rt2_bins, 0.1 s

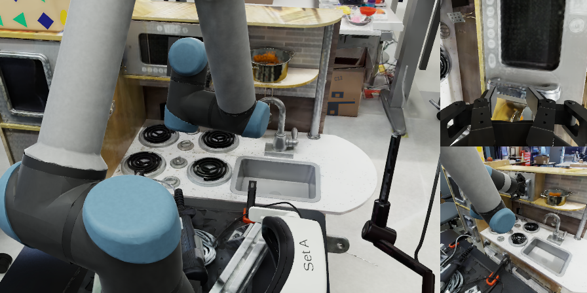R 670 31 329, 91 1 -42, 42 0 91, 39. Camera -378 -181 786, 81 15 -56, 18 -98 0

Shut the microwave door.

0 128 128 128 128 128 128 139
